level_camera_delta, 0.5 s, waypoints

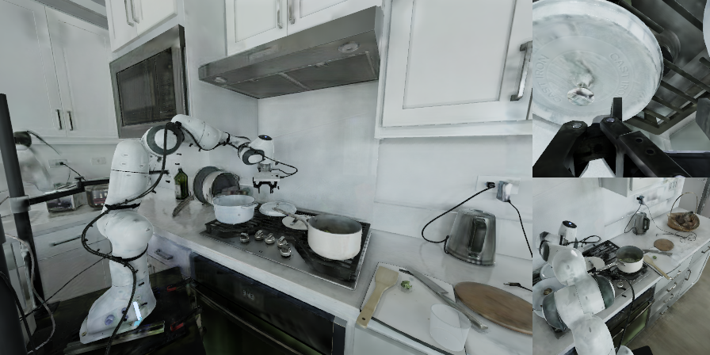R -11 274 1135, -2 91 42, -100 -1 -1, 62. Camera 459, 0 16 99, 100 1 0

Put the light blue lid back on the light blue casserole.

R584532552501494499501
